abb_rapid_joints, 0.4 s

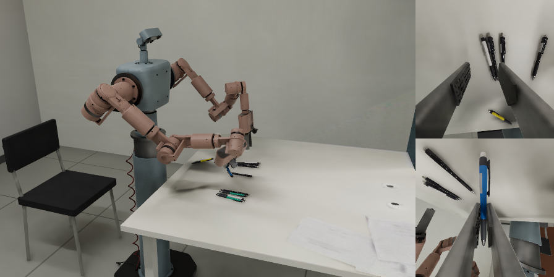R joints -44 100 96 -52 29 114 49, 445 -45 94, -33 59 -73, -64 -71 -29, 8. L joints -132 -88 138 -100 -32 116 -59, 488 226 100, 14 -8 -99, -1 -100 8, 42. Camera 944 -1676 852, -32 88 -34, 94 34 0
T_ROB_R: MoveAbsJ [-43.7,100.3,96.3,-51.5,29.1,114.1,49.0], vmax, fine, tool0;
T_ROB_R: g_MoveTo 8.2;
T_ROB_L: MoveAbsJ [-131.7,-88.3,137.8,-100.0,-31.9,115.9,-59.1], vmax, fine, tool0;
T_ROB_L: g_MoveTo 42.1;

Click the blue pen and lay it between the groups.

T_ROB_R: MoveAbsJ [-40.8,104.3,75.1,-57.8,20.2,108.3,41.7], vmax, fine, tool0;
T_ROB_R: g_MoveTo 0.0;
T_ROB_L: MoveAbsJ [-131.6,-87.7,137.3,-100.1,-32.3,115.6,-58.5], vmax, fine, tool0;
T_ROB_L: g_MoveTo 41.7;
